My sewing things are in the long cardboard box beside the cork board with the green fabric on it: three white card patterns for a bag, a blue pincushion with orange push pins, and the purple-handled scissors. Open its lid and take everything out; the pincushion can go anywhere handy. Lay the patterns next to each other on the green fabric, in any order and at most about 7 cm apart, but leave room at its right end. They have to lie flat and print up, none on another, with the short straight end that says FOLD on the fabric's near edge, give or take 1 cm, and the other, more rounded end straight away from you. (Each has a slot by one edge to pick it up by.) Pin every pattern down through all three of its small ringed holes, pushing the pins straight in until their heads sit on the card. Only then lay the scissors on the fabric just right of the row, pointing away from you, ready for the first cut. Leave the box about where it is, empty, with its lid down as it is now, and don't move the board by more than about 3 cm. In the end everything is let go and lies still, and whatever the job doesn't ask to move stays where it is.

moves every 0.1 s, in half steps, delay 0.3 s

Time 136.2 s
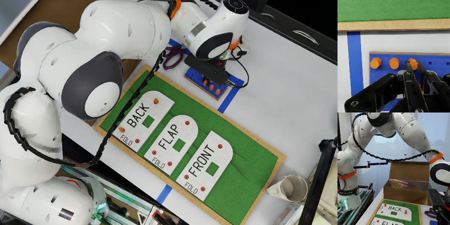C573 R517754351484597480420500560012e447623306

R442414446
R404428412
R365454379
R340472361
R330484355
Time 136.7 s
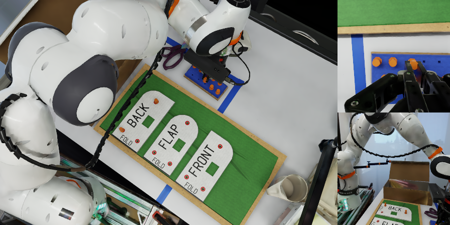C573 R515746350484597480421499561012e445618301

R326488351
R324488352506498499490
R324488356509498500490
R329488365511498499490
R334488373512498500490
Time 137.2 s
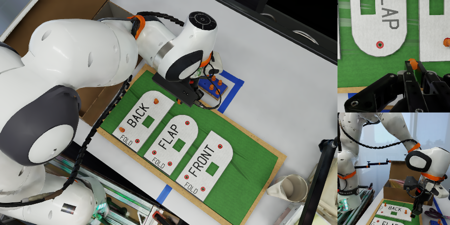C573 R492743328483596476421502561012e434603283

R361506402512498500490
R390524427512498500490
R428540454512498500490
R455552470509498500490
R475546480
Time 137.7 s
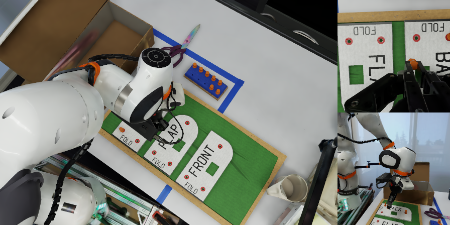C573 R466743306484596476421502561012e427595257

R484540484
R489528488
R491518492
R491510496
R491506496
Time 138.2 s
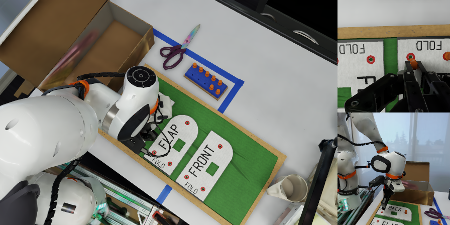C573 R460750301484596479421501561012e427595254

R489504497
R490504499
R494500501
R497498502
hold
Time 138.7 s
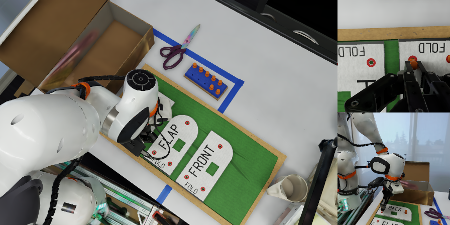C573 R459751300484597479421500561012e427595255

hold
hold
hold
hold
hold
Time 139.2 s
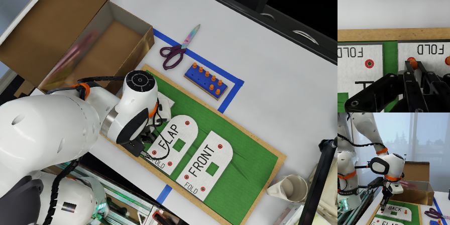C573 R459752300484597480420500560012e427595255

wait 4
R497502499
hold
R498506501
R498510501
R501514502
R501520502
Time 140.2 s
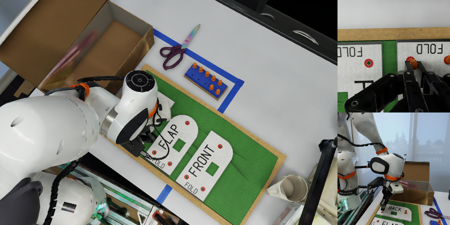C573 R459751300484597480420499561012e427595255

R503526501
R504530500
R506532499
R508534498
R508528498
